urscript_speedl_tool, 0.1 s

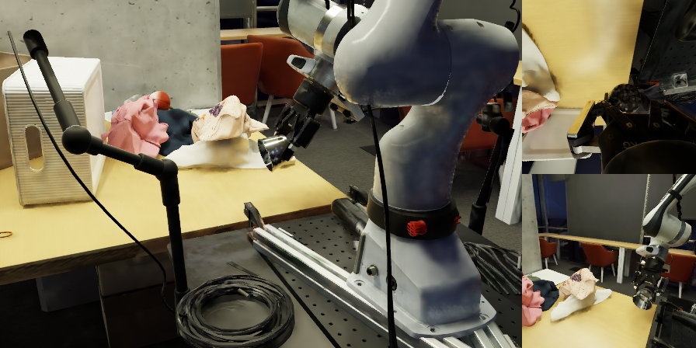R 39 385 1077, -53 83 -18, 31 -1 -95, 70. Camera 515, 0 38 93, 100 0 0

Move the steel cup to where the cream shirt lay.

speedl(in_tool([0.064, -0.083, 0.143, -0.12, -0.59, -0.17]), a=5)
rq_move(168)
